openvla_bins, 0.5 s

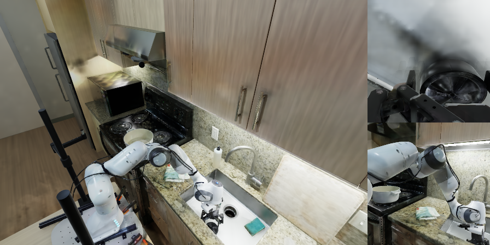R 185 697 1228, -6 94 33, 98 11 -15, 88. Camera 1108, 0 -84 -54

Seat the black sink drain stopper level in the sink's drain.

126 135 116 129 128 128 255
